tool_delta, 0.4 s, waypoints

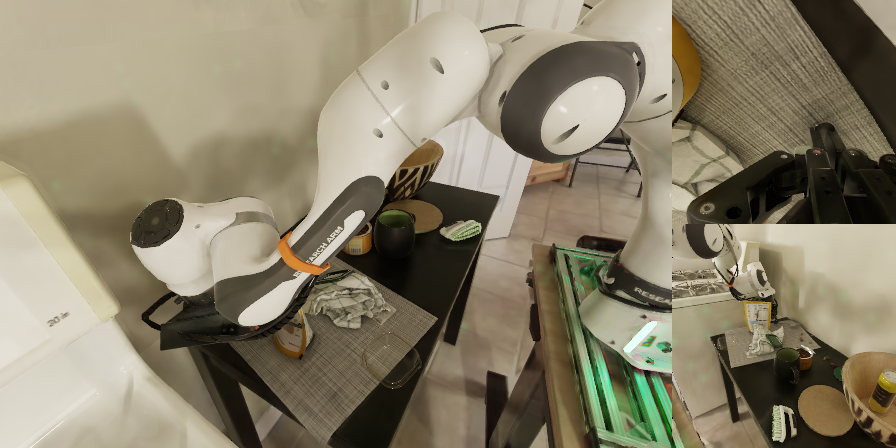R -239 521 460, -4 92 38, -99 0 -11, 8. Camera 549, -3 55 83, 100 5 0

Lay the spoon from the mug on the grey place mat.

R501499500500500499526
